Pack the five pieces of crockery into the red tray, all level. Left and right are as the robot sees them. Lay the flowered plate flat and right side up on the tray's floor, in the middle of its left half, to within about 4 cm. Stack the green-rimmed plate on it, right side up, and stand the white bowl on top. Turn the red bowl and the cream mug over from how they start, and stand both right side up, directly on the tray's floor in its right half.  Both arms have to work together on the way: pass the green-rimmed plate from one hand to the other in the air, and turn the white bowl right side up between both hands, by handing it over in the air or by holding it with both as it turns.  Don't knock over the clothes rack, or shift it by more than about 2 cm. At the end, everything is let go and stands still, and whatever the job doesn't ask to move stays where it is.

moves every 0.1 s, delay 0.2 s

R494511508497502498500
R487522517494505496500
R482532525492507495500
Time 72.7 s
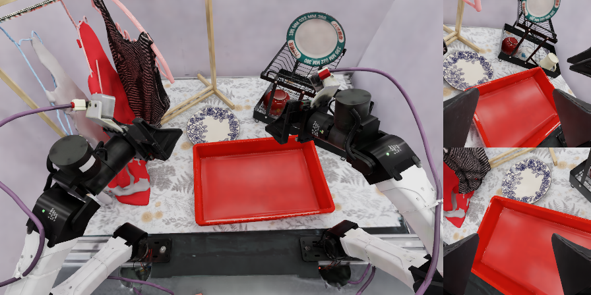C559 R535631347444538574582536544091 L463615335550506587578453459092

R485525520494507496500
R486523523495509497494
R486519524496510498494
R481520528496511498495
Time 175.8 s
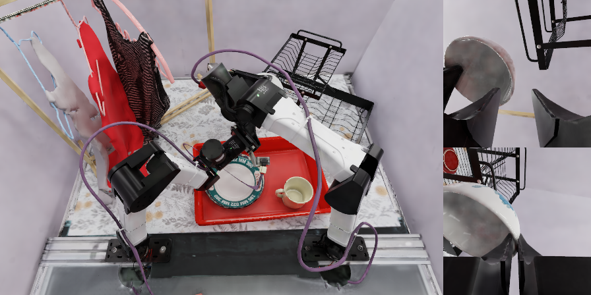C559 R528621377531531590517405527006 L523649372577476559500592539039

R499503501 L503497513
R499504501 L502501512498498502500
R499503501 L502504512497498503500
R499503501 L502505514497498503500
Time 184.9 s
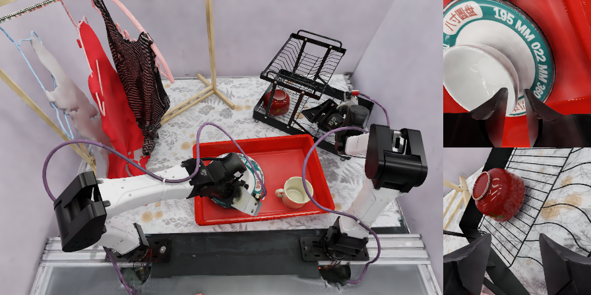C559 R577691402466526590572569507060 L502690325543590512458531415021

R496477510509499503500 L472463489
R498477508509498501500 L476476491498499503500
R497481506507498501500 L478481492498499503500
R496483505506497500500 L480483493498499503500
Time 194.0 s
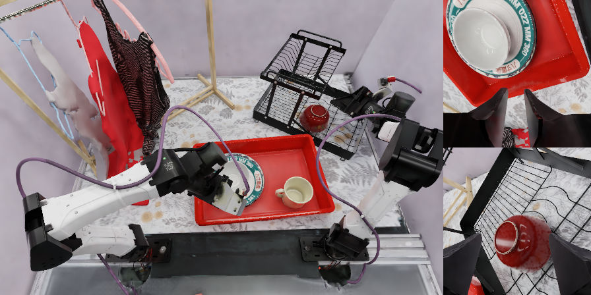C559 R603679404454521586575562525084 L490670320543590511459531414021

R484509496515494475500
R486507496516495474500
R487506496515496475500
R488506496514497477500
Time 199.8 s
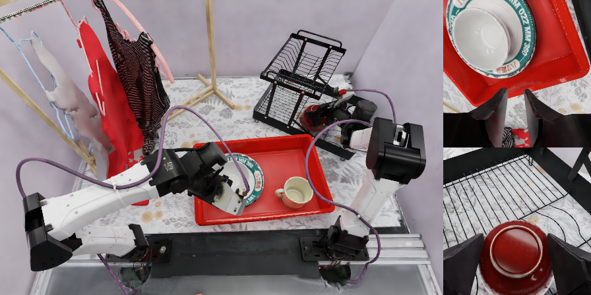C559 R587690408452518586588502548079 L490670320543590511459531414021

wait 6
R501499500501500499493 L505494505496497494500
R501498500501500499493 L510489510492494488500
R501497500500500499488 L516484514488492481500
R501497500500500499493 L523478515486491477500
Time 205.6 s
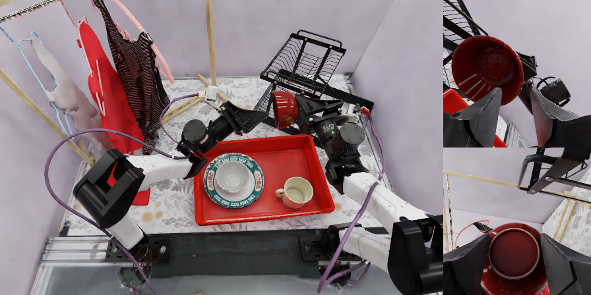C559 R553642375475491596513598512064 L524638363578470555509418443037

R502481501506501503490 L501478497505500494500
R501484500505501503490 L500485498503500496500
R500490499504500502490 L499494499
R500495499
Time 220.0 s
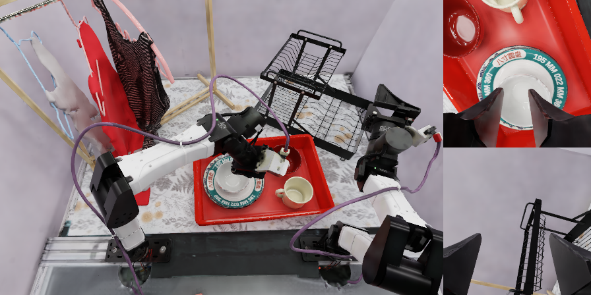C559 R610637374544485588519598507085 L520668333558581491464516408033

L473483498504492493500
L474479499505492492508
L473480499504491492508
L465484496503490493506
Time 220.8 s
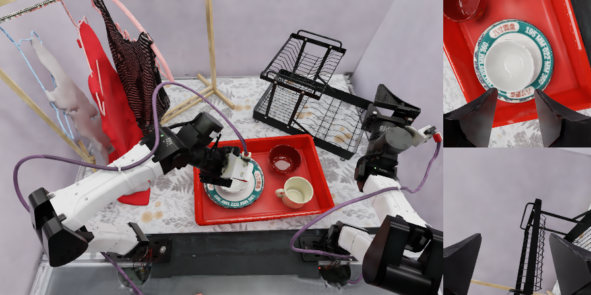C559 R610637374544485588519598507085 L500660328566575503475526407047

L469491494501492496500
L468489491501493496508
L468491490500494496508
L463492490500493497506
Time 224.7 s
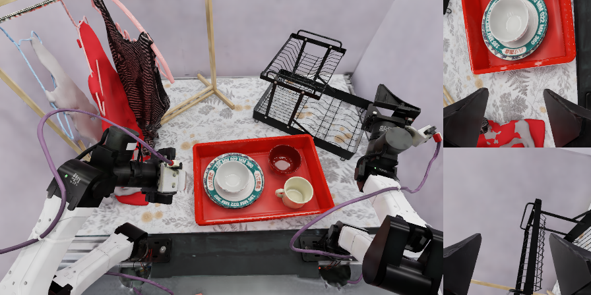C559 R610637374544485588519598507085 L468649319573565522498535406069

done
